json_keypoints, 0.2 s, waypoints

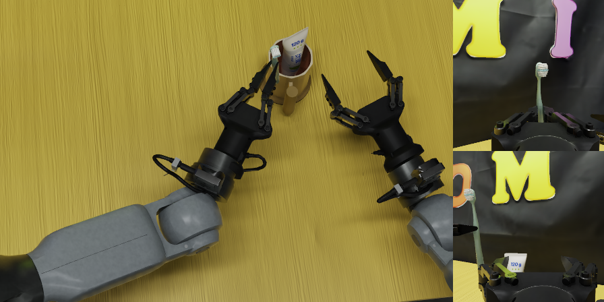R 591 -223 194, 93 37 5, 37 -93 3, 89. L 585 -94 240, 84 -54 5, -54 -84 1, 10. Camera 114 36 1345, 29 -3 -96, -12 -99 0
{"right": {"points": [479.7, -266.9, 188.3, 570.9, -172.0, 192.7, 611.1, -273.0, 195.6]}, "left": {"points": [483.9, -29.4, 233.9, 576.5, -107.0, 240.0, 592.9, -81.5, 239.9]}}

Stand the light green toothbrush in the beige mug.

{"right": {"points": [480.8, -268.4, 190.2, 572.0, -173.3, 194.9, 612.3, -274.6, 197.8]}, "left": {"points": [483.9, -30.1, 233.5, 579.2, -103.3, 239.6, 590.1, -86.5, 239.4]}}
